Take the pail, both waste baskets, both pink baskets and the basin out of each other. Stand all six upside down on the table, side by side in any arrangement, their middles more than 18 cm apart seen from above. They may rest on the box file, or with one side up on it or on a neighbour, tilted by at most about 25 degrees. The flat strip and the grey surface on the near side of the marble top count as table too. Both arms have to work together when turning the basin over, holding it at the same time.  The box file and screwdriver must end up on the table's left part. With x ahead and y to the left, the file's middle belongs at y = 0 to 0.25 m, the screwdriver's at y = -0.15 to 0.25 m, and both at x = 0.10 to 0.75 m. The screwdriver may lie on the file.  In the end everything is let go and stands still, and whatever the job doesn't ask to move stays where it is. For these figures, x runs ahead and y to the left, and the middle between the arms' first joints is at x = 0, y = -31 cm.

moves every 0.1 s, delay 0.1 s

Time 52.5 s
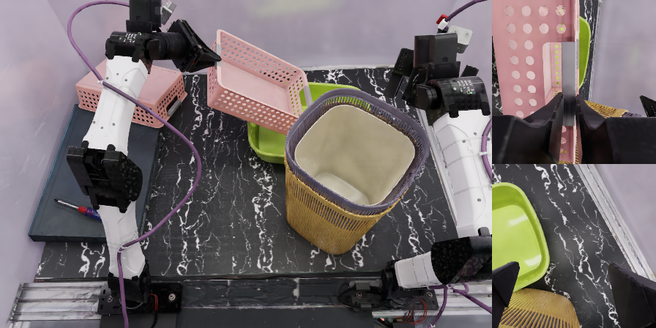C558 R589655393540558571589496454092 L473654422562552558560421507013

L456449419526494534490
L451463423526492541490
L449482436523492550490
L449498446518493557490
L447512459511493563490
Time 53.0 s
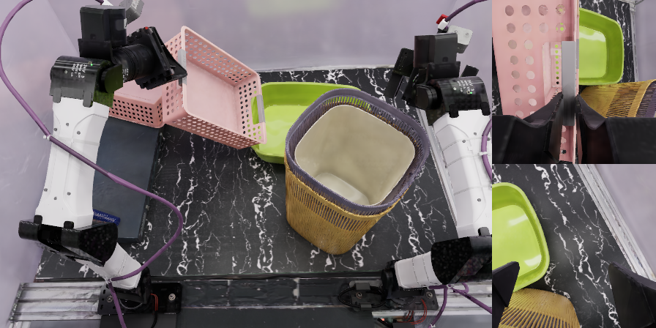C558 R589655393540558571589496454092 L458636392537553576587451492013

L443519467507492566490
L439523476503491568490
L436523481501490569490
L437526488500490568490
L438528494499491567490
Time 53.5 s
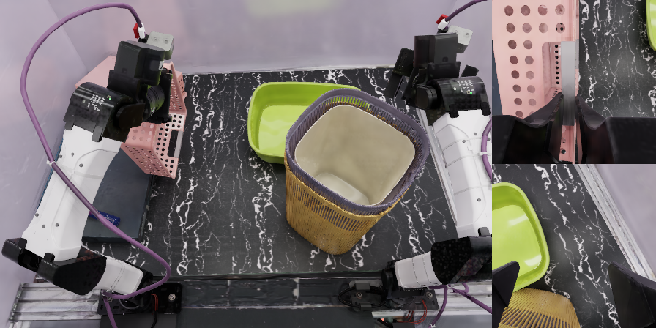C558 R589655393540558571589496454092 L445648380494564577597521490013

L444532500500494560490
L445545499494495558490
L446566497486493557490
L454588496477494556490
L466603496472495550490
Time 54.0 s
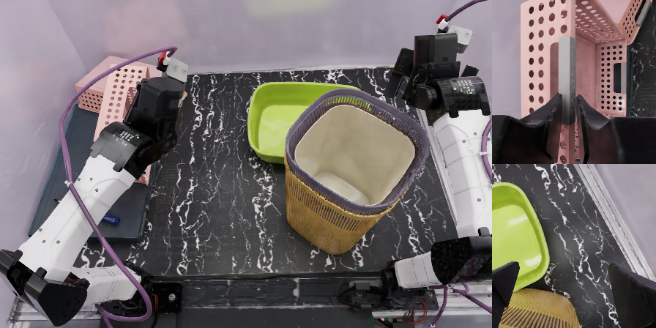C558 R589655393540558571589496454092 L433650384461534586576565508016

L474620494468496545490
L500500500500500500490
L500500500500500500490
L508496499493505494490
L508500500492504495490
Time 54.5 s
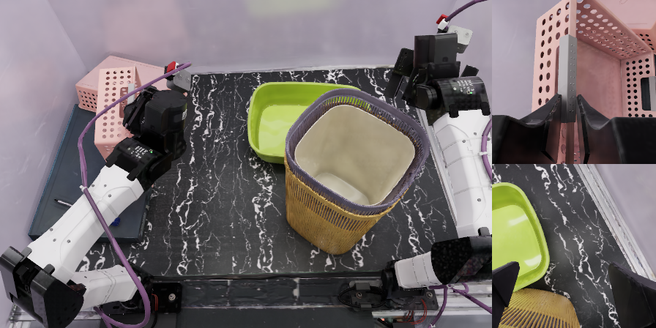C558 R589655393540558571589496454092 L431652386455523586567573516016

L502501497496501497490
L498498495
L497494496
L497494496
L497493496
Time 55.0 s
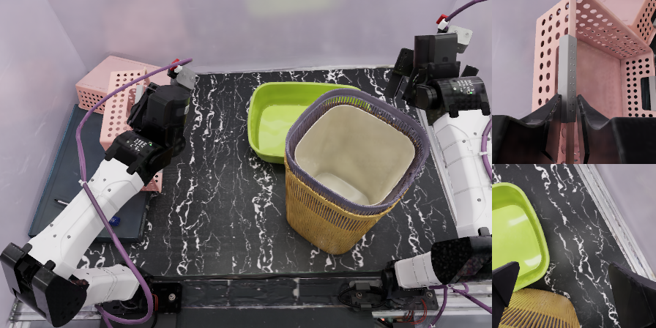C558 R589655393540558571589496454092 L433654387459530586570571508016

L497492496
L498488496500499500490
L499485497
L500481496500500500490
L501480496499501500490
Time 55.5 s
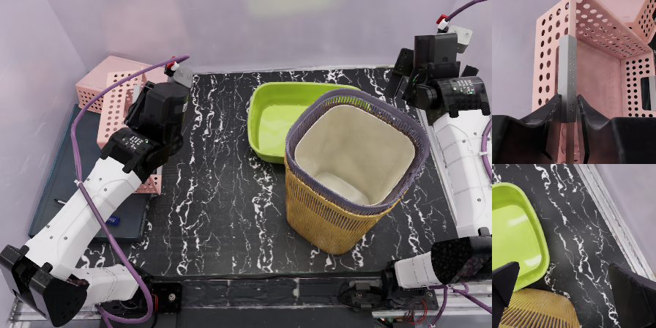C558 R589655393540558571589496454092 L432652385459532586571570508016

L493477496498502500490
L485475496496503499490
L470483500496504500490
L458490504496504501490
L454499507496506503490
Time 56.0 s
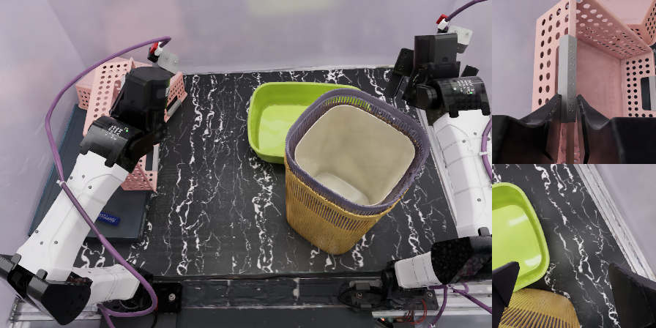C558 R589655393540558571589496454092 L426644384460535585574567506016

L456499508496509503490
L460500511497511503490
L462499515499512503490
L463498518500513503490
L463496520501513503490
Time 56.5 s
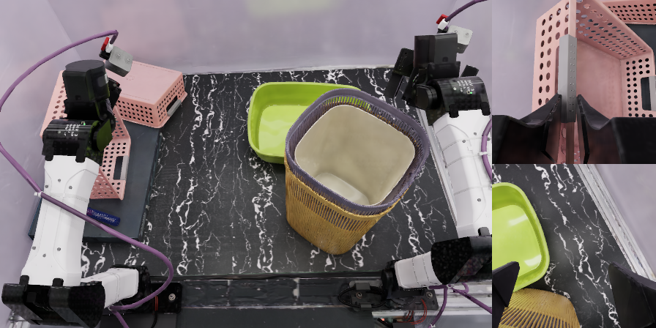C558 R589655393540558571589496454092 L404646384460543581574567501016

L463495522502514503490
L463494525502514503490
L463489527504514504490
L462483527506514505490
L470486524506513507490
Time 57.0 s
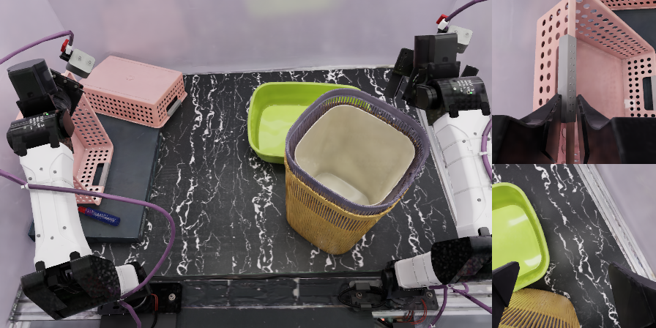C558 R589655393540558571589496454092 L385650387466549580577563494016

L478489521506512508490
L491492517506510509490
L498496515506509510490
L499497513505506509490
L499498511505505508490
